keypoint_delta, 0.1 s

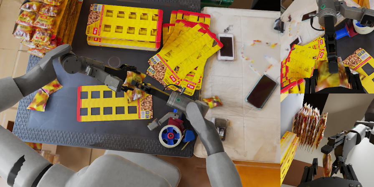R -16 947 303, -89 0 45, -18 -91 -37, 46. L -24 944 310, 81 58 -7, -39 45 -80, 61. Camera 1142, 0 96 26, 100 0 0

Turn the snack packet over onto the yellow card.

R526501487501504502498496499 L501506496500498503496506498
